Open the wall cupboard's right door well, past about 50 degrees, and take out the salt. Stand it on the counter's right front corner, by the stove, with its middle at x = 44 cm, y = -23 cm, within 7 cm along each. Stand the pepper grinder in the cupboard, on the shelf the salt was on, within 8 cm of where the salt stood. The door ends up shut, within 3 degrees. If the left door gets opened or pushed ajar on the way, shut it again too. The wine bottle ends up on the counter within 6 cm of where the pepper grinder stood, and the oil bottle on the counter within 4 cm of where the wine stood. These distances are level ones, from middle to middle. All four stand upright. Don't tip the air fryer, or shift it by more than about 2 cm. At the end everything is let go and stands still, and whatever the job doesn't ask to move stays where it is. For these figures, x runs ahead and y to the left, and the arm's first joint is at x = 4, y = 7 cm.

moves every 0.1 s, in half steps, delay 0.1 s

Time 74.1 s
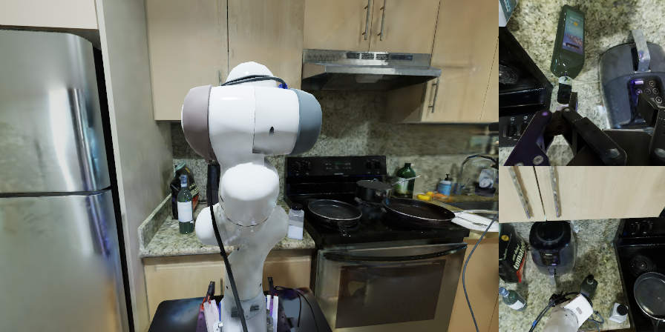C510 R500544490511580558402499519075e501494333

R529504513503514497500
R529506513504516499500
R535508515503516497500
R525506514503514497500
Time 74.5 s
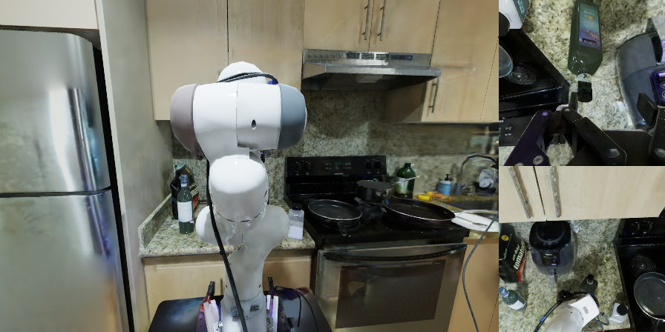C510 R507546492518579559405500530075e496492335

R516504512504512499500
R512506511502508499500
R509508510501508498500
R511506509501508498500
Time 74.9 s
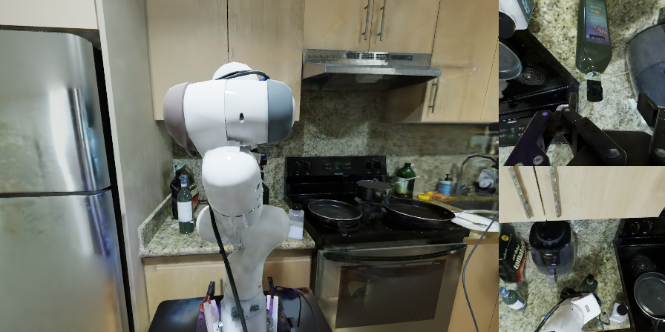C510 R510547495523578558407500537075e492491338

R511506509503508497500
R509506510502508499500
R506504507
R501502504
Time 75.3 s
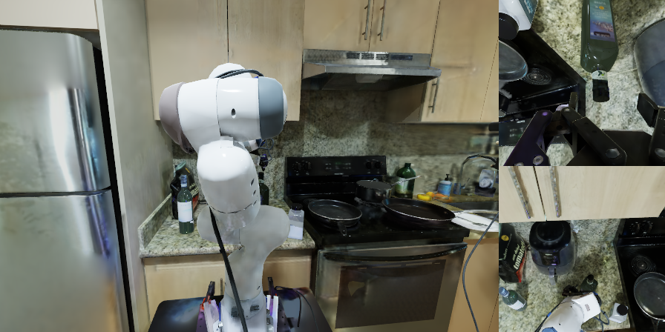C510 R512548496526577558409500542075e490489341

hold
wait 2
R507516519502500499495
R515530537502500499495
R519542553500500500491
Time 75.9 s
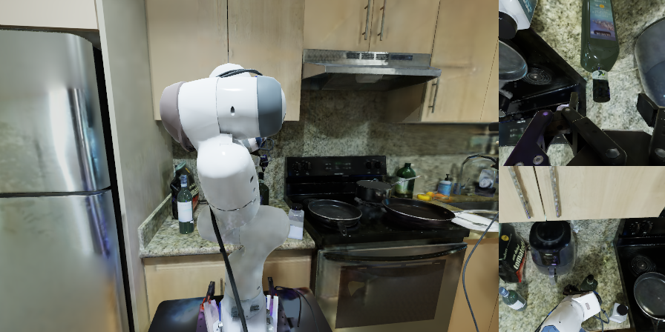C510 R513552499526577558409500541070e490487346

R519540553500500500495
R518536549499500498491
R518534543501500498495
R511522530502502499495
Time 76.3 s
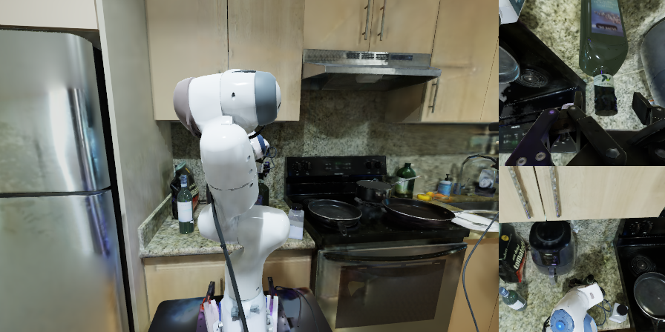C510 R517560510527577558409500541061e490483359

R509518524
R508516521
R510516522
R506510513
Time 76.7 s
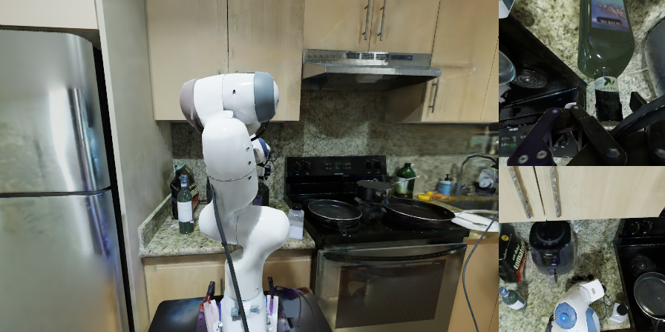C510 R519564514527577558409500542060e490481366

R501500504500500500460
R498498501500500500460
R500498500500500500460
R500500500500500500460
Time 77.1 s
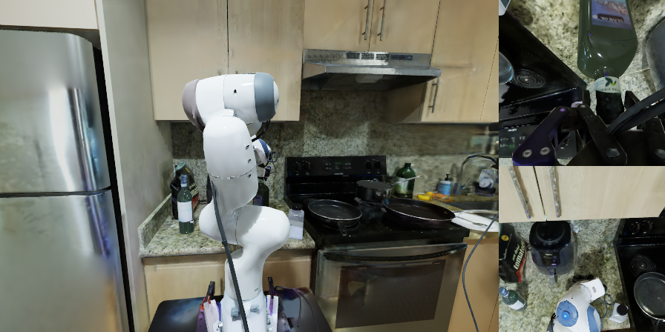C510 R519565515527577558409500542038e490481368

R500500500500500500462
R499500498500500500469
R500490500500500500469
R500480500500500500469
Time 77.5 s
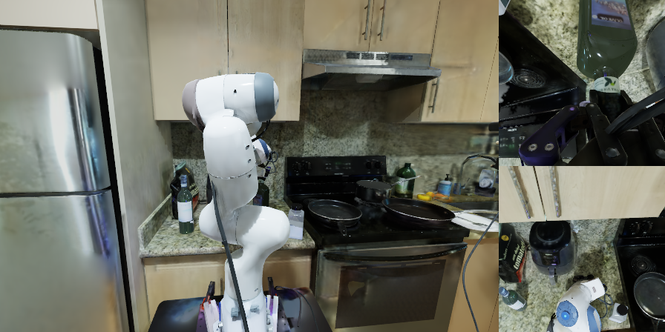C510 R519565515527577558409500542031e490481368

R500472500
R501464502
R502468506
R502478506
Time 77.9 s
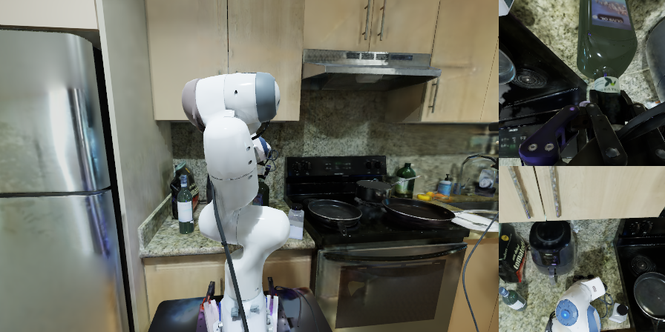C510 R519562514527577557409500542031e491481367

R499484504
R500482506
R500482506
R501488504
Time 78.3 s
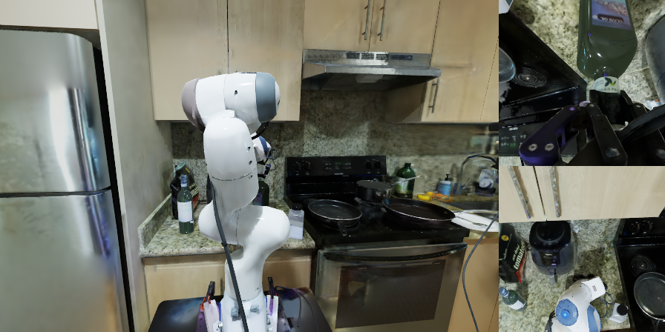C510 R519561515527577558409500542031e491481366

R500494500
R498496501
hold
hold
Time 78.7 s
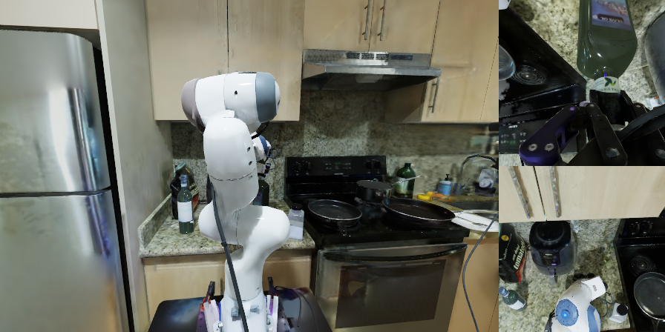C510 R519560515527577558409500542031e491481366

hold
R507484510
R514470519
R526476540
R532498555
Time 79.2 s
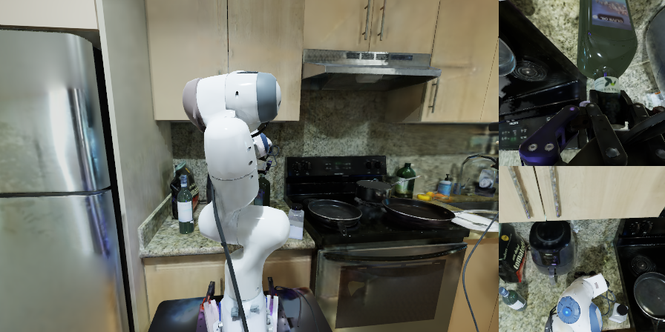C510 R522555518527576559409500542031e492481370

R536514562
R538510562
R537502558
R535504557
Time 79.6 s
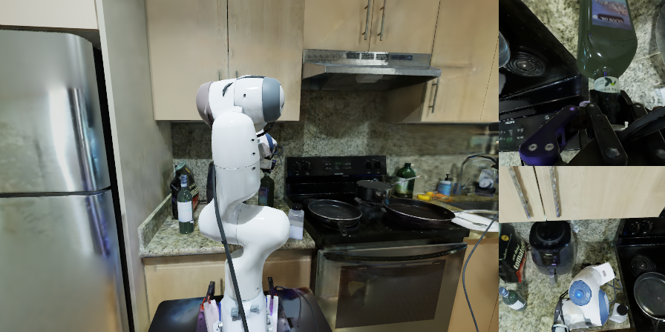C510 R530558531527577558409500542031e496481382

R536504561
R536500561
R537496558
R535496559
